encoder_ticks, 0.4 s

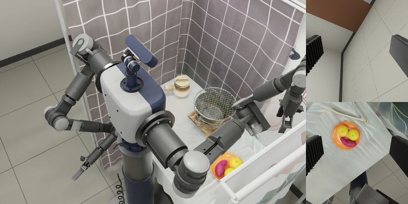R joints -13 103 118 -97 -75 148 -24, 466 -394 557, 2 -1 -100, -68 -74 0, 74. L joints -31 -104 -80 108 -5 -124 43, -330 90 127, -94 -26 -23, 8 48 -87, 74. Camera -385 -733 1582, 36 54 -76, 83 -55 0
1897,3220,3385,949,1200,3732,1774,74,1693,869,1143,3278,1986,636,2537,74

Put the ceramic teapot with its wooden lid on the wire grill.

1897,3220,3385,949,1200,3732,1774,74,1426,833,1019,3278,2227,497,2535,74
